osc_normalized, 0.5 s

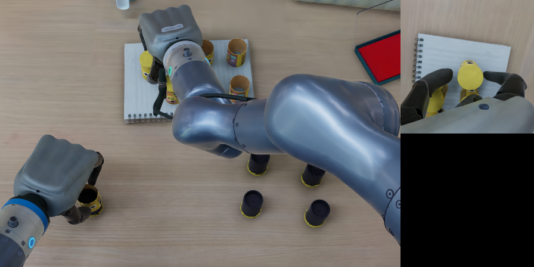R 484 74 42, -3 22 -97, 98 19 1, 40, tips 16 51 143, 12 127 145, 1 82 87, -17 76 79, -36 79 73. L 258 153 56, -5 -37 -93, 99 -16 1, 32, tips 12 52 145, 14 121 143, 21 79 98, 37 78 84, 54 84 80. Camera -8 2 879, 41 -1 -91, 0 -100 1

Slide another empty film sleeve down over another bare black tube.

[-0.002, -0.004, 0.110, 0.001, 0.006, 0.003, -0.02, 0.000, 0.000, 0.000, 0.000, 0.000, 0.000, 0.000, 0.000, 0.000, 0.000, 0.000, 0.000, 0.000, 0.000, 0.000, -0.001, 0.001, -0.123, 0.008, -0.002, -0.003, 0.46, 0.000, 0.000, 0.000, 0.000, 0.000, 0.000, 0.000, 0.000, 0.000, 0.000, 0.000, 0.000, 0.000, 0.000, 0.000]
